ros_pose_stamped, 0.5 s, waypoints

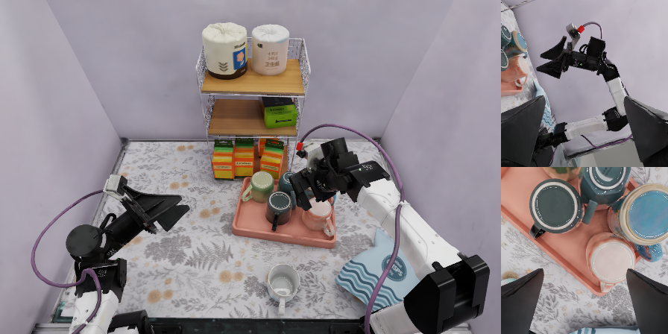R 346 -164 198, 49 34 -80, 55 -83 -1, 90. L 231 178 335, 67 -72 18, -30 -5 95, 90. Camera -97 12 862, 64 0 -77, 0 -100 0
right_pose: {position: {x: 0.3455, y: -0.1641, z: 0.1982}, orientation: {x: -0.909, y: -0.272, z: -0.300, w: 0.095}}
right_gripper: {position: 0.0896}
left_pose: {position: {x: 0.2310, y: 0.1780, z: 0.3351}, orientation: {x: 0.622, y: 0.156, z: 0.371, w: 0.672}}
left_gripper: {position: 0.0904}

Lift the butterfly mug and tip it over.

right_pose: {position: {x: 0.4544, y: -0.1992, z: 0.1855}, orientation: {x: -0.845, y: -0.320, z: -0.399, w: 0.158}}
right_gripper: {position: 0.0903}
